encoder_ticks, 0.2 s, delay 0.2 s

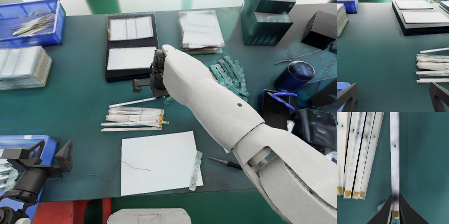R joints -52 -23 65 61 20 -19 75, 678 -70 36, -3 17 -98, 98 21 0, 8. L joints -30 3 2 -125 5 25 1, 451 234 134, 94 -3 -35, -3 -100 3, 89. Camera 333 -113 624, 42 0 -91, 0 -100 0
1462,1786,2785,2740,2280,1830,2902,8,1704,2086,2067,626,2105,2334,2063,89

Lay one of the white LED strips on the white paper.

1498,1696,2764,2927,2280,1679,2914,4,1703,2087,2069,629,2106,2331,2065,89
